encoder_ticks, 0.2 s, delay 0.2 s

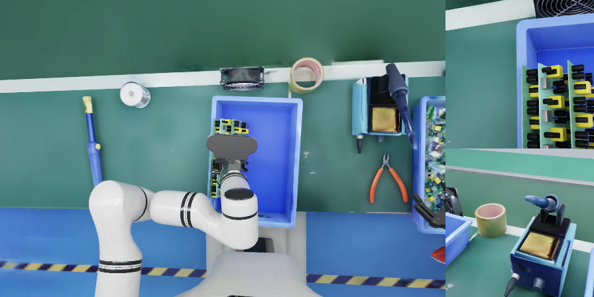R joints -19 103 -22 -100 -93 -110 119, 227 -411 169, 73 32 -60, 38 -92 -2, 62. L joints -79 -103 126 94 118 110 -262, 306 62 105, 21 13 -97, -9 -98 -16, 15. Camera 355 -11 865, -2 12 -99, -2 -99 -12
1834,3224,1802,907,995,795,3405,62,1152,882,3478,3120,3395,3294,-938,15

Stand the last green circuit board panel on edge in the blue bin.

1834,3224,1802,907,995,795,3405,62,1127,955,3467,3167,3312,3316,-953,31
